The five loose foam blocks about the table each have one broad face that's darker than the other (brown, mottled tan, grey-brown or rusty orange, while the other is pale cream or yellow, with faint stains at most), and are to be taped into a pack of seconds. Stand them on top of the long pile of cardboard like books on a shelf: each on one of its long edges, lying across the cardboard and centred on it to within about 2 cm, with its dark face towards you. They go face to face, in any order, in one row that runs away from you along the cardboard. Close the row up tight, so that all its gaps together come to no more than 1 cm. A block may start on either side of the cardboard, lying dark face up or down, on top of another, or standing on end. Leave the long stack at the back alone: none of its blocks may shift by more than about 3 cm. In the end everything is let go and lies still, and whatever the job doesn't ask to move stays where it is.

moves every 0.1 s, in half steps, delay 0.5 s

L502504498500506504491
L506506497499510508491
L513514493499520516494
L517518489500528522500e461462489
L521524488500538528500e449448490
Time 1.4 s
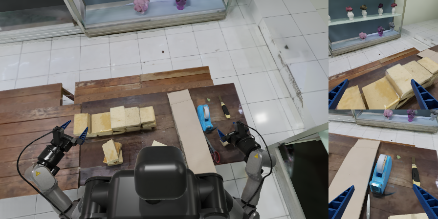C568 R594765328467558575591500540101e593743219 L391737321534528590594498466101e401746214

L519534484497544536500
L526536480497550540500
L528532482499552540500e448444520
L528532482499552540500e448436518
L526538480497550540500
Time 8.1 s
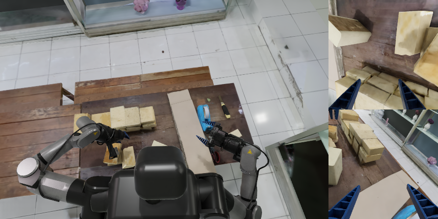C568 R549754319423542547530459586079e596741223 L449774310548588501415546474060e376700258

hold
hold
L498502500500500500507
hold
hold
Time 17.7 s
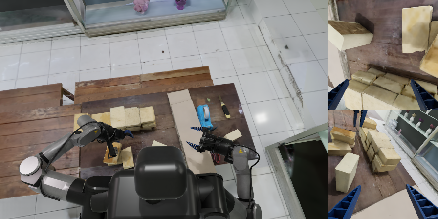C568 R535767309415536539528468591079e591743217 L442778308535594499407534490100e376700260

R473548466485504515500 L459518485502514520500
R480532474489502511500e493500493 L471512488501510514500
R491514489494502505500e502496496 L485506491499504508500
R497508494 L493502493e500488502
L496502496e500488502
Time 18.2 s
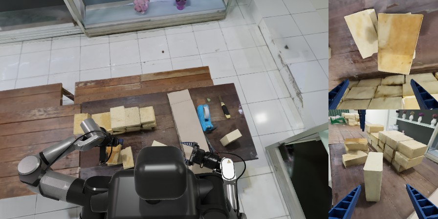C568 R524787295411528537536493593079e581746208 L426785304507600500401507508100e376698259

hold
hold
hold
hold
hold
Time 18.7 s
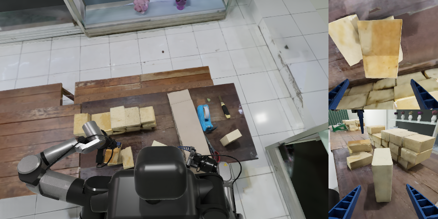C568 R522791292410526536538500593079e578747207 L422786302500600500401500512100e376698259

R490504503 L500512500
R477506508 L500524500
R457510516 L500548498500498500500
R442512523 L498566498
R438512525 L498568496498496500500
R442512523 L498564496
R450510520 L500556498
R454508518 L500550496
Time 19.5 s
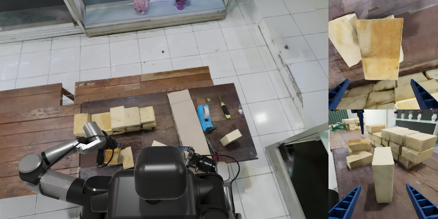C568 R518793293411527537538500593079e576749208 L422791303500600501401500512100e376700260

R467506515 L500536498
R477502510e505504512 L500526498
R490500505e511500507 L498512500
L498506498
hold
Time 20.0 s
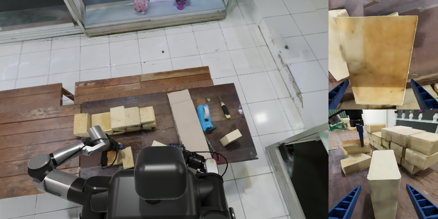C568 R504797298411526536538500593079e572753212 L422806302500600501401500511100e378708261

hold
hold
hold
hold
hold
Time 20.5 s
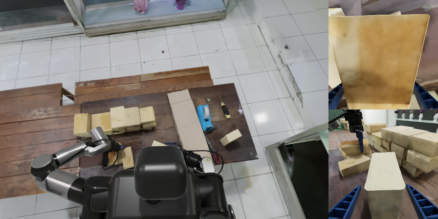C568 R501797300411526536538500593079e571754214 L422809302500600501401500510100e379711261

hold
R500500500500500500460
R500500500500500500460
R500500500500500500460
R500500500500500500460
R500500500500500500460
R500500500500500500460
L500498500500500500460
L500498500500500500460
L500498500500500500460
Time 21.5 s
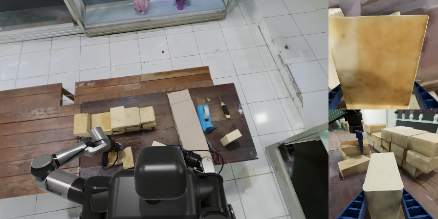C568 R501797300411526536538500593047e571754214 L422809302500600501401500510100e379711261

L500498500500500500460
L500498500500500500460
L502498500500500500460
hold
R500492500 L500490502
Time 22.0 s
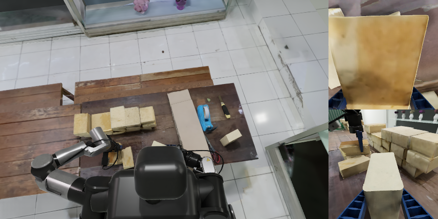C568 R501797300411526536538500593047e571754214 L422809302500600501401500510078e379711261

R500482500 L500482500
R504468504500500494490 L502462506502500498490
R507460509501498490490 L507448509502498496490
R514450521500492480490 L518428526506494495490
R521446534498490470490 L529416535511490491490
R530446555503486458490 L548410552515488485490
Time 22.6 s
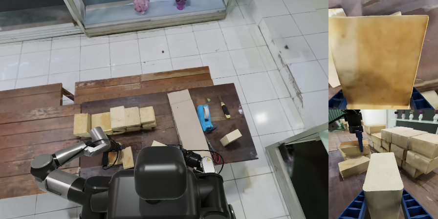C568 R501795300411526536538500593047e574753215 L423806302501600501401501510078e378708261

R535456561502482450490 L559410561518486479490
R542462576503480442490 L572412574520484474490
R542468580503478440490 L578416579520480472490
R541476584503478438490 L585424585519480469490
R543484584503478438490e513414682 L587432587519482465490
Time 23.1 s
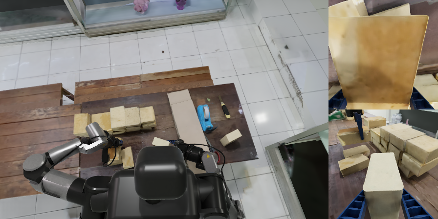C568 R506785306416546529532497595047e583750226 L429790309509599508400509504078e377702261

R543490584501478440490e496402668 L589444588519480463490
R549498584499478438490 L585456585517480463490
R543506582499480438490 L574468572513486469490
R545510582499480438490e442372622 L561478561510488473490
R548518578499482440490 L545486544508492481490e521542514
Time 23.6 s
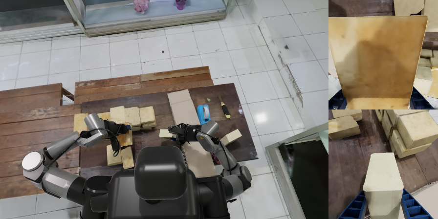C568 R518781325452587514507488599046e590737268 L452768331534590529408538489078e380703267

R546522580501482442490 L530494529505494486490e515536509
R529534565500486454490 L511502513500496494490
R521540556499490464490 L502502504
R513544539498494478490
R504542526499496486490e443496513
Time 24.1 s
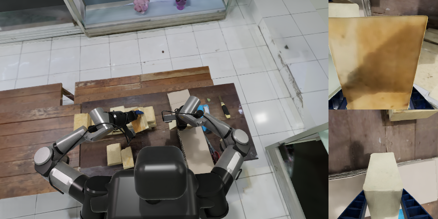C568 R530786344502600507484494599046e579716297 L468762346550576542422560484078e384710272

R501532516500498494490e463488509
R501522512
R502512506
R498510500
R498506500e492488503
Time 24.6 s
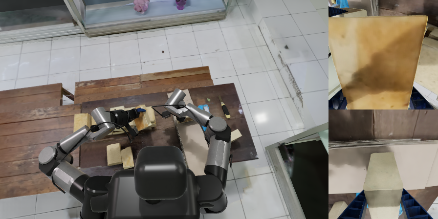C568 R534795354524597506477500597046e562711305 L469762347550575543423561483078e385713273

R498504498e492488503
hold
hold
hold
R500502498500500500514
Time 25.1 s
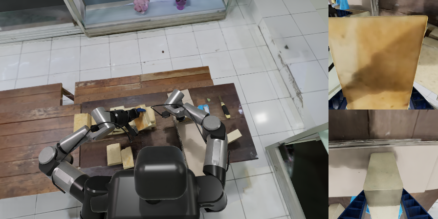C568 R534798356525597507476499597046e558709306 L468762347550575543423561483078e385713273

R500502498500500500514
R496492498500500500511
R496480500e494472505
R488460499500502502500e495456508
R488442503500502500500
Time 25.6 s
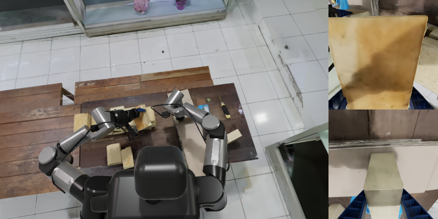C568 R534798356525597507476499597052e558707307 L468762347550575543423561483078e385713273

R476432498497510508500
R465428491495518518500
R457430488490528525500
R451436484487534531500e510456501
R447444482485542535500e516460499
